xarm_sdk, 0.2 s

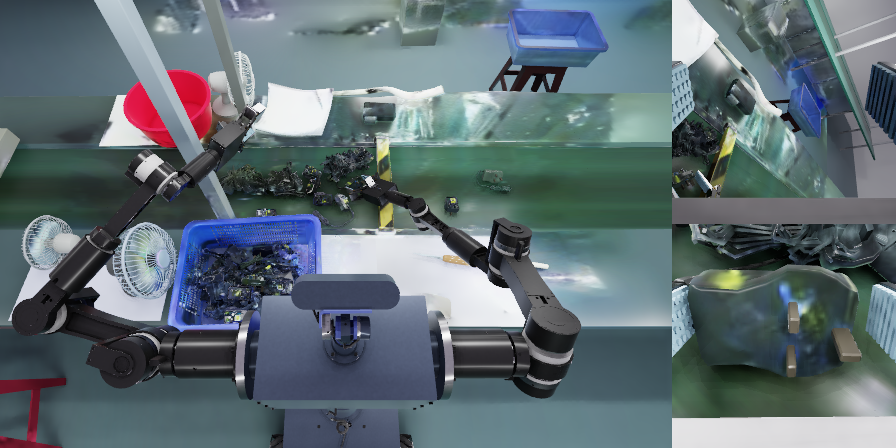R 737 -55 26, 64 56 -53, 67 -75 2, 81. L 623 234 496, 88 -35 -30, 11 -47 87, 82. Camera -140 7 1266, 49 1 -87, 0 -100 -1
right.set_servo_cartesian([737.0, -54.6, 25.7, 178.2, -58.0, 43.2])
right.set_gripper_position(816)
left.set_servo_cartesian([623.0, 233.6, 496.2, 109.1, -22.2, 60.7])
left.set_gripper_position(825)

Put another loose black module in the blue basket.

right.set_servo_cartesian([737.4, -54.6, 26.4, 178.7, -58.3, 42.9])
right.set_gripper_position(753)
left.set_servo_cartesian([623.0, 233.5, 496.2, 109.0, -22.2, 60.7])
left.set_gripper_position(850)
